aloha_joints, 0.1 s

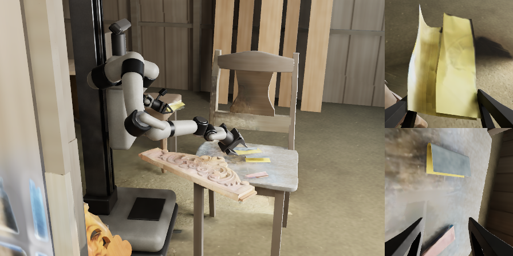R joints -23 45 -48 -112 -32 21 -29, 517 -57 89, 61 42 -67, 70 10 70, 49. L joints 33 23 80 -79 20 16 -49, 83 721 9, 72 51 -48, 59 -81 2, 64. Camera 479 -1818 827, -9 93 -34, 100 10 0
[0.580, 0.407, 1.389, -1.380, 0.346, 0.274, -0.854, 0.71, -0.405, 0.779, -0.837, -1.963, -0.562, 0.368, -0.498, 0.55]

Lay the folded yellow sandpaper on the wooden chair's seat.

[0.550, 0.417, 1.436, -1.340, 0.342, 0.331, -0.767, 0.64, -0.343, 0.740, -0.782, -1.975, -0.498, 0.472, -0.486, 0.54]
